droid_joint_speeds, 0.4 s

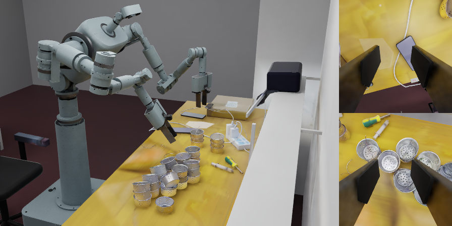R joints 37 63 -8 -115 45 75 82, 471 -176 189, 53 14 -83, 24 -97 -1, 50. L joints -160 -76 118 -116 -30 128 -21, 455 373 172, 0 -1 -100, -34 -94 1, 50. Camera 1002 -1675 887, -32 88 -34, 94 34 0

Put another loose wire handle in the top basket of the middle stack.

[0.06, -0.02, -0.05, -0.01, 0.06, -0.04, -0.02, 0.43, 0.00, 0.00, 0.00, 0.00, 0.00, 0.00, 0.00, 0.43]
